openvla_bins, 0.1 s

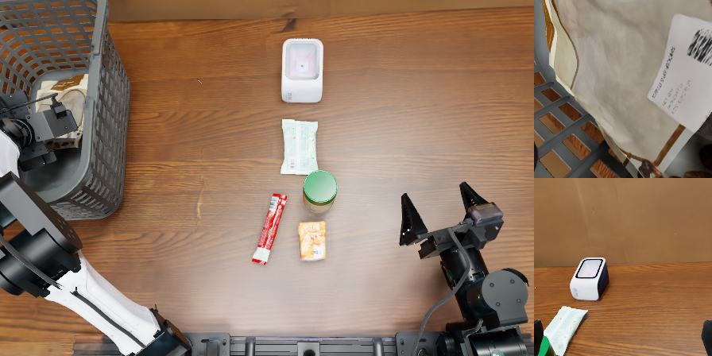R 274 29 731, -23 -90 37, 97 -17 17, 101. L -483 -103 935, -16 -22 96, 31 91 26, 101. Camera 915, -5 -33 -94

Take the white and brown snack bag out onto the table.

128 128 128 128 128 128 254 129 119 124 135 126 129 255
